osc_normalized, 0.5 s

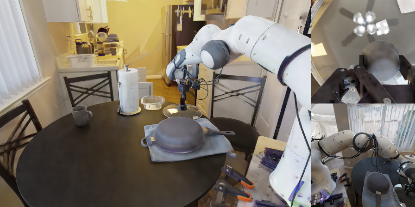R 613 -446 58, 1 0 -100, -38 92 -1, 55. Camera 109 572 568, 54 -75 -39, -82 -58 -2

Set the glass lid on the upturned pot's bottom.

[-0.135, 0.291, 0.340, 0.004, -0.003, -0.003, 0.66]
